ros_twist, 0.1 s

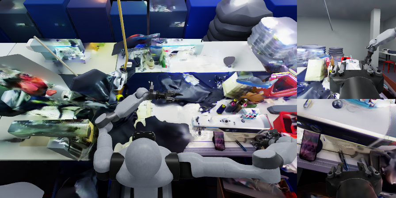R 207 -810 151, 34 -2 -94, 21 -97 10, 47. L 484 -266 345, -17 -98 7, -98 17 4, 43. Camera -144 -17 1298, 54 0 -84, -1 -100 0

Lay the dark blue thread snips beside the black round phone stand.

right_twist: {linear: {x: -0.020, y: -0.004, z: -0.088}, angular: {x: 0.00, y: 0.10, z: 0.25}}
right_gripper: {position: 0.048}
left_twist: {linear: {x: 0.000, y: 0.000, z: 0.000}, angular: {x: 0.00, y: 0.00, z: 0.00}}
left_gripper: {position: 0.044}
